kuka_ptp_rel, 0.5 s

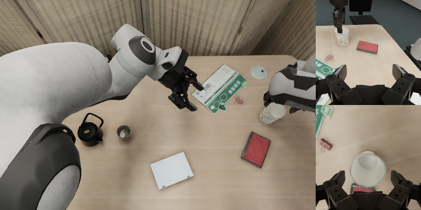R joints -46 11 24 -134 -8 144 -45, 474 -442 110, -1 0 -100, -28 -96 0, 85. L joints -8 18 -13 -117 -59 112 73, 456 -119 215, -36 -75 -55, -93 32 17, 85. Camera 121 -3 880, 42 2 -91, 2 -100 -2

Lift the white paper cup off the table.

R: PTP_REL {A1 1.45, A2 4.69, A3 -1.96, A4 -0.07, A5 -3.57, A6 4.38, A7 2.58}
L: PTP_REL {A1 0.11, A2 0.10, A3 -0.11, A4 0.08, A5 -0.02, A6 0.00, A7 0.04}
L: GRIP(85.0)
